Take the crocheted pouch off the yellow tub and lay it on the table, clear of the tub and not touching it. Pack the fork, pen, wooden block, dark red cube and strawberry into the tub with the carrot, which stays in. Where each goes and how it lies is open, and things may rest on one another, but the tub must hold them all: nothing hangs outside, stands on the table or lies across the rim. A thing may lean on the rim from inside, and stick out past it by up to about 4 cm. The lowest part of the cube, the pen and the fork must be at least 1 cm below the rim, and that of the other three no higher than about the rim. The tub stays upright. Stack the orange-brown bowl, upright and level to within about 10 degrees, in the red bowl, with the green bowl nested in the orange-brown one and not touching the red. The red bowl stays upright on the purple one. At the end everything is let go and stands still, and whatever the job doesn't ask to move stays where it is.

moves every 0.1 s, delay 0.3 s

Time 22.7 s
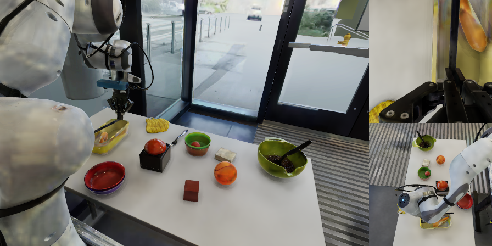C531 R433630467493595471405502530008e443509379

R495487502499503502492
R497492500
R499497498
R500499498
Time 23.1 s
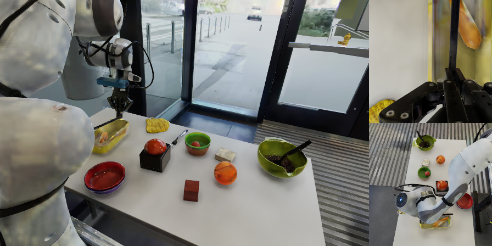C531 R432628469491595470405501532008e443510380

R501500497
R501500498
R501500498
R500499498
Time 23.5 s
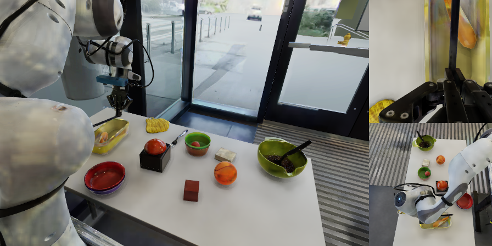C531 R431627469490595470406500533008e443510380

R500499498
R500499498
R500499498
R500499498
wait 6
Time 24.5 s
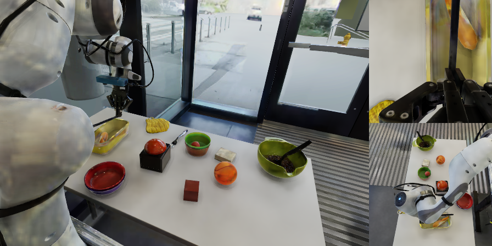C531 R431626468490595470406501533008e442510380

hold
R502506505501501500492
R505511509501503500492
R505525509
R503539510
R501548510
R499552510
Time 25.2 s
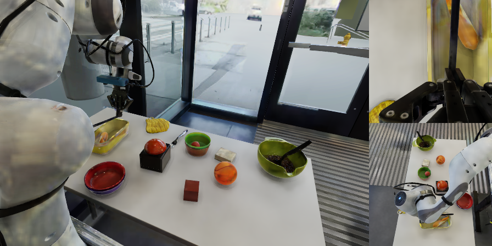C531 R432626468490595470406501534008e443510380

R499545511
R499536513
R500526514
R500519515
